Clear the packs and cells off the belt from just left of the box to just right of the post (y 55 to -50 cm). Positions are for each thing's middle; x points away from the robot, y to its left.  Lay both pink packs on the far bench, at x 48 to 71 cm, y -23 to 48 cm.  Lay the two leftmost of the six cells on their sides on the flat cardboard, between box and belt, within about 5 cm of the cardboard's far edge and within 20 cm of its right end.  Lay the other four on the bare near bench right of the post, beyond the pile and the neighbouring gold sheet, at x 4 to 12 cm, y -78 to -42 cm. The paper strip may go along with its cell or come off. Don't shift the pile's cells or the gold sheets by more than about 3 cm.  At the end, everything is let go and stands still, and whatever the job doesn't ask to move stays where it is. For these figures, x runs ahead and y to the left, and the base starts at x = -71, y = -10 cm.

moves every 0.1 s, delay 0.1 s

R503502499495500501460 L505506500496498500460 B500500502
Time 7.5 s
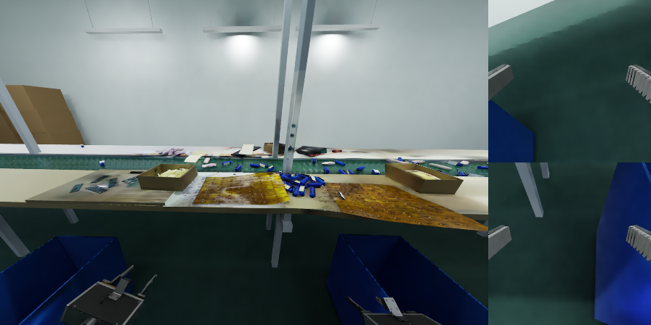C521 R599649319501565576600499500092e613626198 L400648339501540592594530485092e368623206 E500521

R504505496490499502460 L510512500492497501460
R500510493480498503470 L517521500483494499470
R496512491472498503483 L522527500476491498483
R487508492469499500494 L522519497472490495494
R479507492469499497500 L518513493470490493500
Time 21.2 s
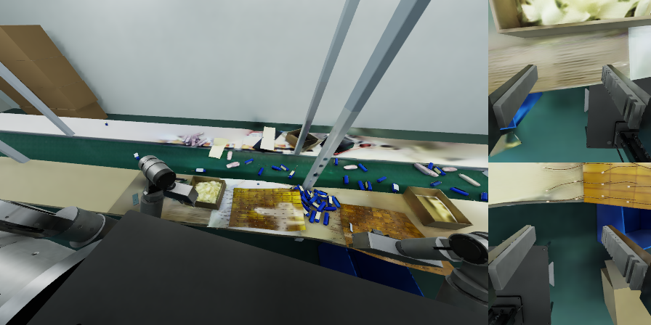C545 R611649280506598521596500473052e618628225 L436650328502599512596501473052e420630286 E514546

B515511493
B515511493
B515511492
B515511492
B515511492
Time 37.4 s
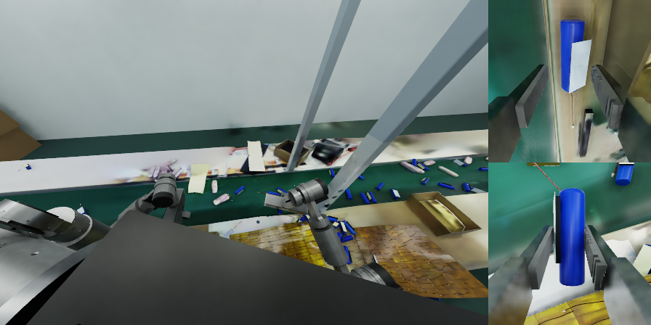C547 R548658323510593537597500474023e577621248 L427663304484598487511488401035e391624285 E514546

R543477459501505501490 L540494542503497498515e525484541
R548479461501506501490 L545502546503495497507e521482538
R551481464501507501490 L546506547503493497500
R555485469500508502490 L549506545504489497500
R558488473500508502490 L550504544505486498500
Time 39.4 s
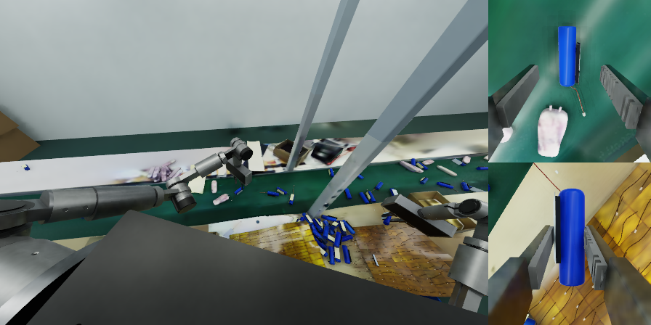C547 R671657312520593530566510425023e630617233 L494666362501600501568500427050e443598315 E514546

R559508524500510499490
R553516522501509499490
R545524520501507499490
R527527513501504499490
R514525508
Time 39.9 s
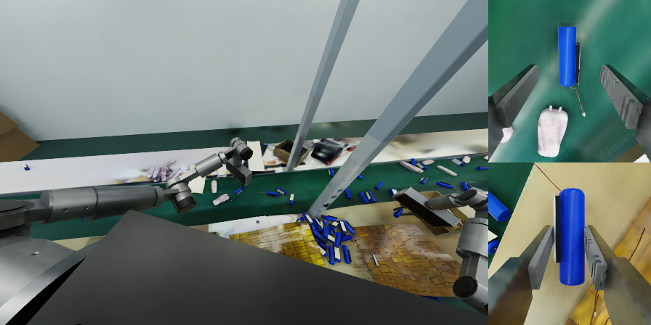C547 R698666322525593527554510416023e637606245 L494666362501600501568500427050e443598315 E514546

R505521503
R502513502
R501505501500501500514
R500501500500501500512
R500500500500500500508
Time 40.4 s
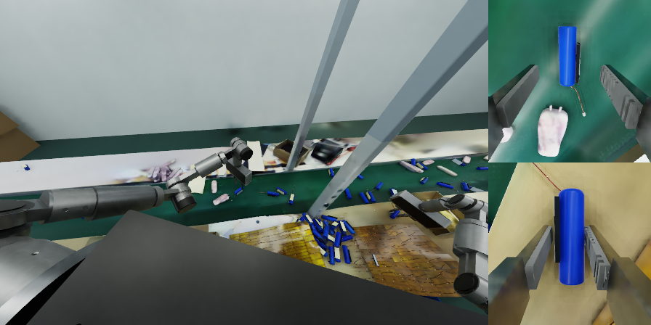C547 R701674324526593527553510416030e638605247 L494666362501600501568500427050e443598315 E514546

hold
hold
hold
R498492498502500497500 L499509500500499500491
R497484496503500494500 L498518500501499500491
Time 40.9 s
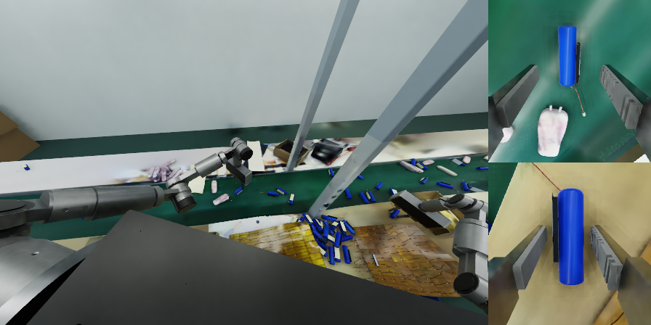C547 R701673324527592528553510416034e637606245 L494666362501600501568500427048e443598315 E514546

R484473490504496490500 L498523500501499500495
R474462486505493486500 L499526500
R460469480502488485515 L499521500
R450475478499484484515 L500515500
R445481477497483484508 L500511500
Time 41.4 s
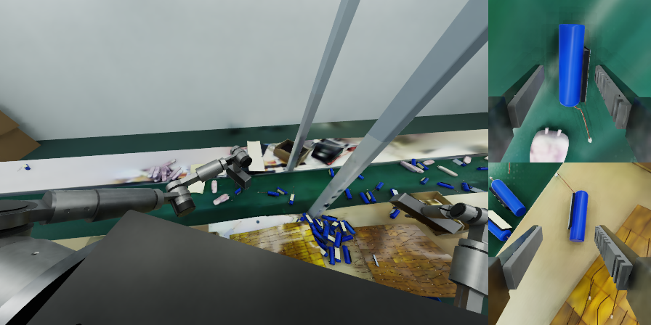C547 R688656317543582538565501424045e630619229 L494677363502600502570500428041e442601313 E514546

R444484478496483485500 L500508500
R442488479494484487500 L500504500500500500460
R441489480492485488500 L500501500500500500460
R441490483492485490500 L500501500500500500469
R441491485491485491500 L500501500500500500478
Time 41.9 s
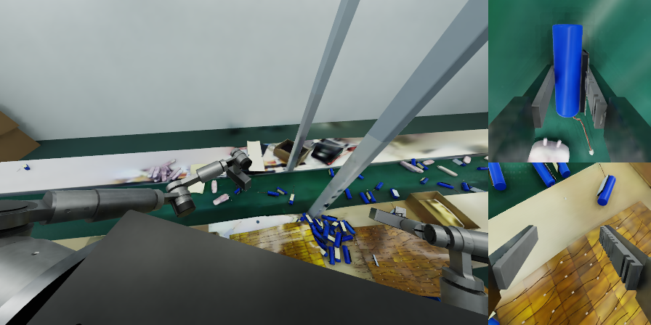C547 R657648307550574545582476448049e623626214 L494680363502600502570500428023e442601313 E514546

R440493485490485492500 L500493500500500500478
R439493487490486494500 L500486499500500500478
R440494489490487496500e475506521 L500473499
R438494490490486496500e471505526 L500461500
R439495492489486497500 L500469501
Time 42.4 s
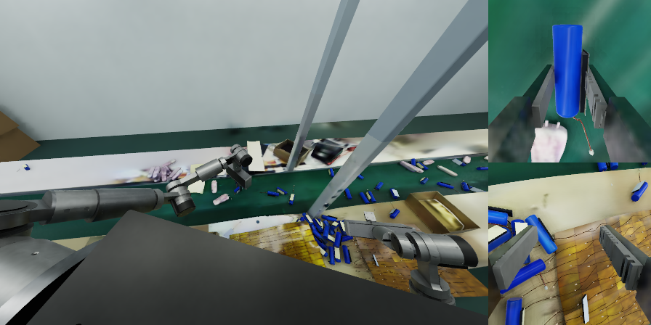C547 R625645300547577543588458478049e613628220 L494672362501600502569501428023e442601313 E514546

R438495494489486498500 L500480500
R437497497489485500500 L500491500
R436498499488483500500 L500497500
R438500505488482501500
R438502509488481501500
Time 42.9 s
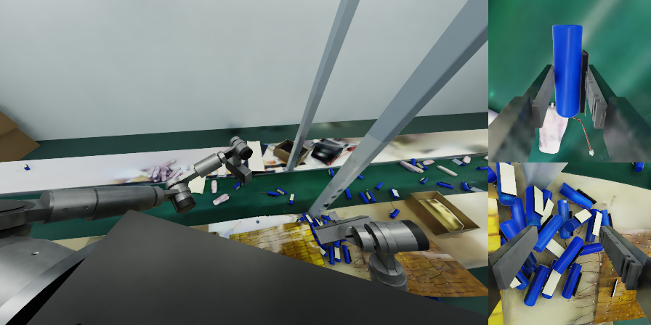C547 R591644298536585537589456514049e598627237 L494664362501600502569501428023e442599315 E514546

R439505516488478502500
R441507522488475503500
R447511532489473503500
R452514539491472503500e482485522
R463516546493473503500e491485521
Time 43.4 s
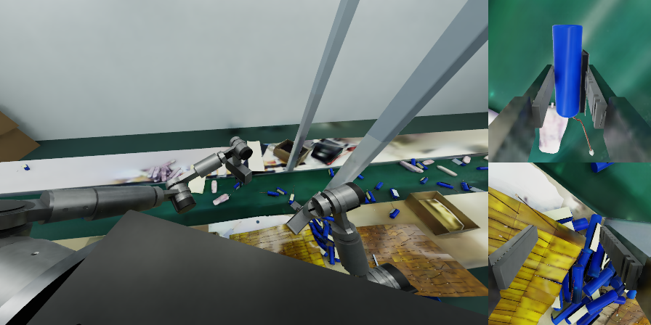C547 R561648311518594530572467561049e585620251 L494664362501600502569501428023e442599315 E514546

R469518551495473504500
R479519555497474504500
R485520557498474503500
R492519554500478502500
R497518552502480502500
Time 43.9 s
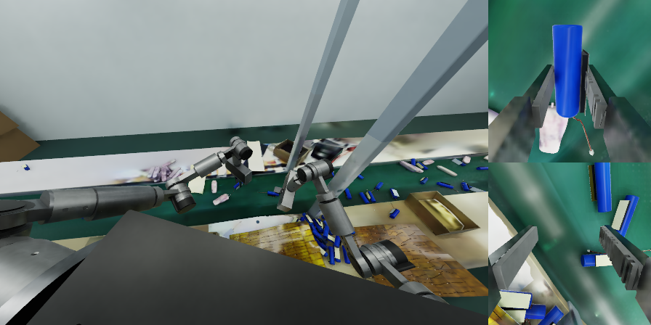C547 R549659339498596526534476591049e584610263 L494664362501600502569501428023e442599315 E514546

R499512537501486502500
R500507524501492501500
R500503511501496500500
R500500502
hold
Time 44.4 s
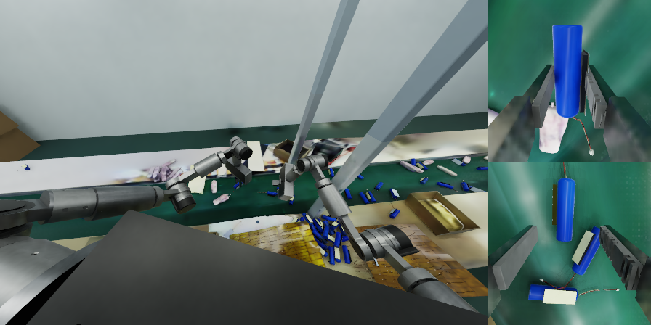C547 R549664353491596527517475595049e585603270 L494664362501600502569501428023e442599315 E514546

hold
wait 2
R496509501500503501486 L495499493499502501490
R492518502500505501486 L489498487499505501490
R492523503500504500493 L476497472497510502490
R493525505 L466495460496513503490
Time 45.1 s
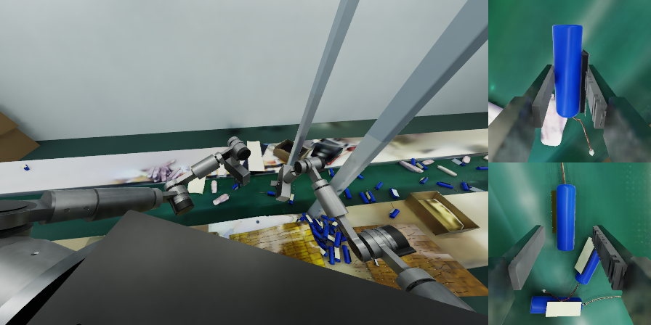C547 R546668354491596528522475594037e583603270 L491663358501600501565500424023e439602313 E514546

R496521504 L461496453495516503490
R497515504 L459497451494517502490
R499511503 L458497450494517501490
R499508503 L458496449495517501490
R499504502500501500463 L458495450496516501490
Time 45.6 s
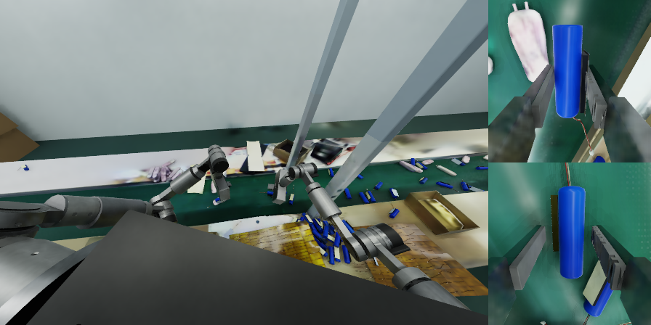C547 R545678356492596527523475594036e580602270 L470660334496600493540495408023e423615305 E514546

R499501501500501500463 L458493450496515500490
R500501500500500500474e494501497 L459495451497513499490
R500501500500500500481e494502497 L461498452497512498490
R500494498500500500481 L470510463498509497490
R501486498500500500481 L479522474499506496490
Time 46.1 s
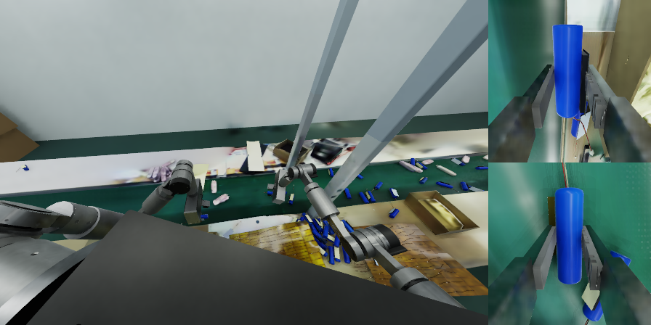C547 R544678356492596528523475594019e578602270 L449658309496599488515489402023e406623293 E514546

R501473498 L488527485500503495490e460503477
R502462497 L495529493500501496490e467500481
R502470499 L498521497500500498490
R502480500 L500513499500500498490
R502490500 L500506499500500499514
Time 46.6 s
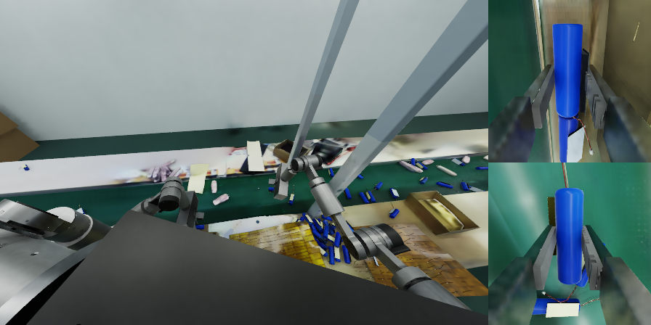C547 R544664355492596527522475594019e579602271 L445669303503599488510488401023e391625283 E514546

R501497501 L499502500500500500512
Re493501497 L500500500500500500508
Re493502497
hold
hold
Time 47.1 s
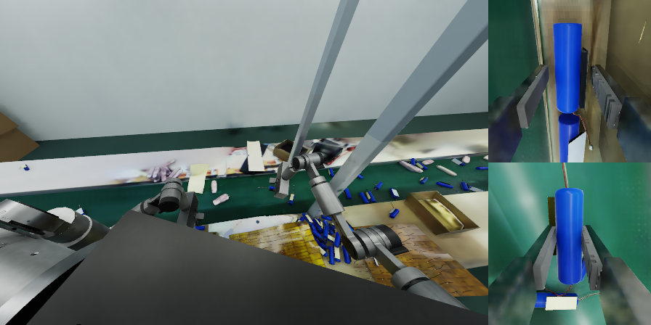C547 R545663355492596528523475594019e578602270 L445670303503599488510488401034e390625282 E514546

hold
R500498492499504500490 L499492501500500501500
R499496484499507500490 L499484502500500503500
R499491467498515500490 L500473506501496505500
R500486452497523500490 L502465511501492505500
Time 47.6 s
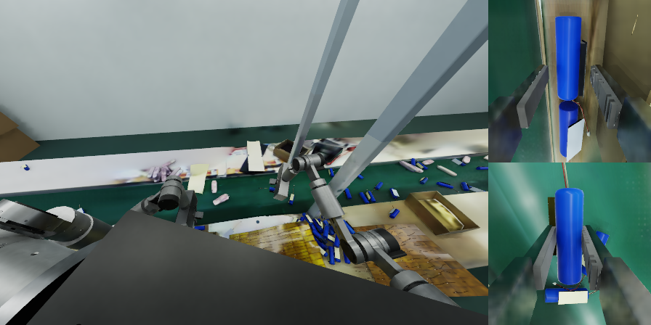C547 R545661350494596527532476592019e577605267 L444666304500599488513488401034e393625285 E514546

R504485444497527500490 L506475520503484505500
R508485441498530500490 L508487527506476504500
R516486442499531501490 L510496534508470503540e514495513
R522487444500531501490 L512502539509468502540e511495512
R532488447501533502490 L513504547510467501529
